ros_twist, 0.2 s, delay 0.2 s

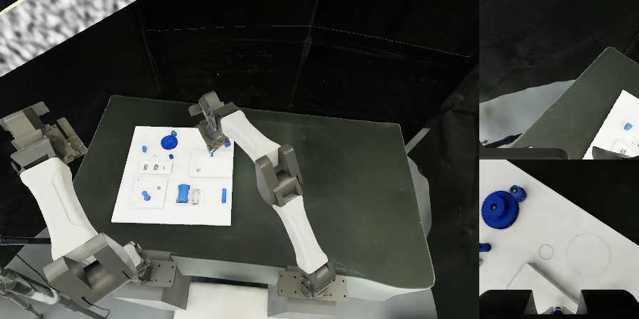R 415 93 46, 23 37 -90, 63 -76 -15, 9. L 241 456 234, 56 48 -68, 66 -75 1, 72. Camera -118 -25 899, 51 2 -86, 7 -100 3

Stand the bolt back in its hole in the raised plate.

right_twist: {linear: {x: 0.000, y: -0.005, z: 0.000}, angular: {x: 0.02, y: -0.18, z: -0.03}}
right_gripper: {position: 0.000}
left_twist: {linear: {x: 0.000, y: 0.000, z: 0.000}, angular: {x: 0.00, y: 0.00, z: 0.00}}
left_gripper: {position: 0.074}
